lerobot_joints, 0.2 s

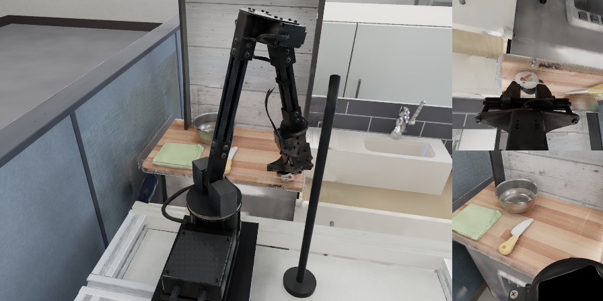R joints -50 14 60 -77 -42 18, 222 -117 24, 69 13 -71, -23 97 -4, 25. Camera -455 -116 505, 82 17 -54, 20 -98 0
{"j1.pos": -50.3, "j2.pos": 14.0, "j3.pos": 60.3, "j4.pos": -76.6, "j5.pos": -42.0, "j6.pos": 18.2, "grip.pos": 46}

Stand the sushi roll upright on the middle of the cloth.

{"j1.pos": -49.8, "j2.pos": 14.0, "j3.pos": 60.5, "j4.pos": -76.8, "j5.pos": -41.7, "j6.pos": 18.8, "grip.pos": 0}
